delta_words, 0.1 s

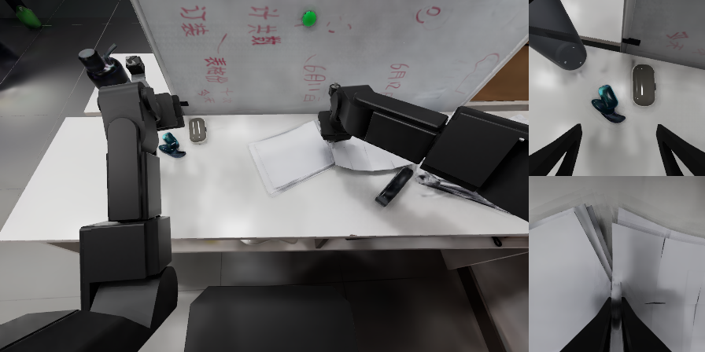R 188 515 414, 2 98 19, 100 -4 7, 9. L -241 410 385, -12 82 55, 97 -1 23, 74. Base. Camera 557, 0 87 50, 100 0 0

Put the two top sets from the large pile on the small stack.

R left 25 up 1 near 6 ccw 2 tipleft 1 close 9 L right 0 tipaway 0 close 1 B500500500
